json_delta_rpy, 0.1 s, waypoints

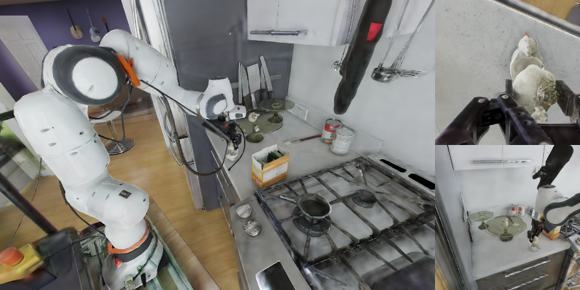R 547 57 82, 14 -1 -99, 7 100 0, 49. Camera 50 -480 589, 50 66 -56, 75 -65 -10

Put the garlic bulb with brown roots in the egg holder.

{"arm": {"position": {"x": -0.6, "y": -0.5, "z": -18.2}, "rotation": {"roll": -0.2, "pitch": 0.1, "yaw": -0.5}, "grip": 0.10}}
